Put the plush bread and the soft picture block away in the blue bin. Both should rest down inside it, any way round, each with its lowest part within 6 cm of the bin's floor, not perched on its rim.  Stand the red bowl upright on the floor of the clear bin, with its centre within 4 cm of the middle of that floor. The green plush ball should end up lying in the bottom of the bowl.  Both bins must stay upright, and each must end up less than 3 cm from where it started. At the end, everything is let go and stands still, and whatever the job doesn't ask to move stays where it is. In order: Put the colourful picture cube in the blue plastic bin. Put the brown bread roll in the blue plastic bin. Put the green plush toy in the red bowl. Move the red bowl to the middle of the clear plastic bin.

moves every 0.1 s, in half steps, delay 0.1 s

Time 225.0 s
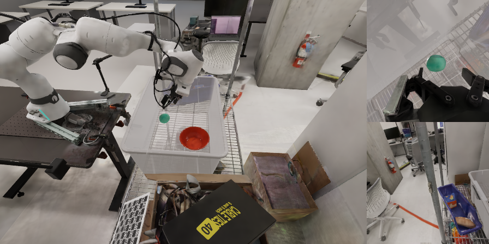C546 R475653429456589509562523575088e390561416

R494500501
R496500500
R496500500
R496500500
R496500500
R497498502
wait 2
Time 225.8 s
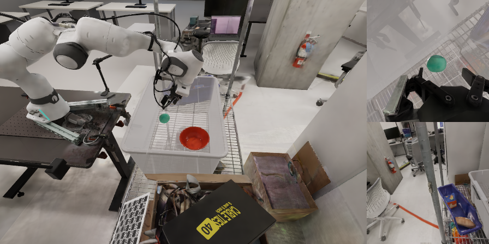C546 R474653429456589508562524575088e390561416

R498496501
hold
hold
hold
hold
hold
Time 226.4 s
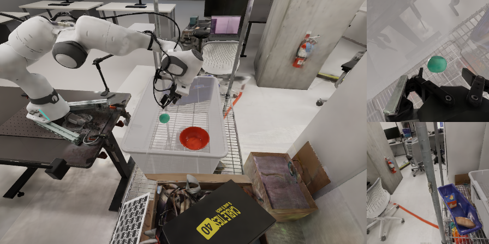C546 R474653429455589508561524575088e390560416

R504504500
R505504501
R505502501
R504502502
R503502501
hold
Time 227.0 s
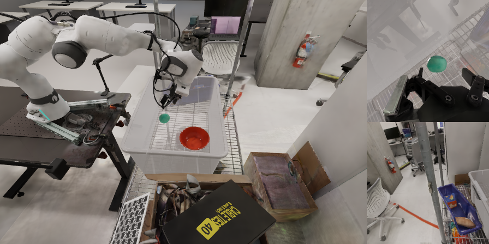C546 R474653429456589509562523575088e390560416

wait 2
R493528500
R485554497
R475578496
R468592493
R467590491
